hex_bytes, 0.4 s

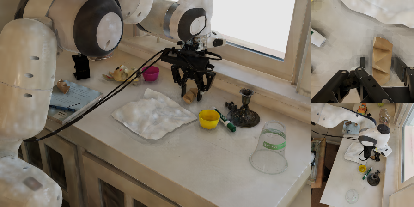R 115 685 1117, 0 100 -1, -88 0 48, 50. Camera 696, 0 54 84, 100 0 0

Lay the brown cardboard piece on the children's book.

8037FF8048008008006F3
